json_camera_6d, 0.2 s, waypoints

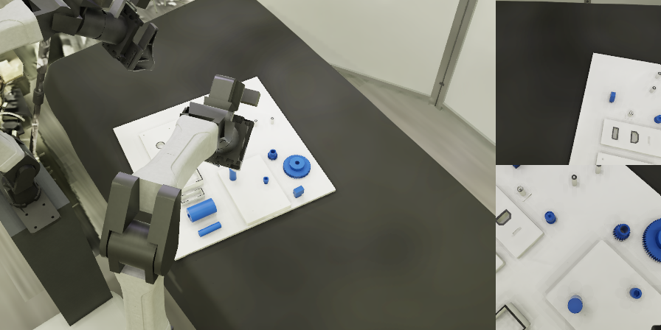R -43 2 1209, 16 12 98, 95 27 -18, 33. L -226 -228 1240, 57 2 82, 62 65 -45, 73. Camera 1098, 0 -58 -81
{"right": {"position": [-0.043, 0.002, 1.209], "rotation": [0.282, -0.957, 0.069, 0.947, 0.265, -0.182], "gripper": 0.033}, "left": {"position": [-0.226, -0.228, 1.240], "rotation": [0.540, -0.762, -0.357, 0.619, 0.647, -0.445], "gripper": 0.073}}

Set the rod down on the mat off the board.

{"right": {"position": [-0.049, 0.035, 1.242], "rotation": [0.275, -0.950, 0.149, 0.952, 0.247, -0.181], "gripper": 0.033}, "left": {"position": [-0.226, -0.228, 1.240], "rotation": [0.540, -0.762, -0.357, 0.619, 0.647, -0.445], "gripper": 0.073}}
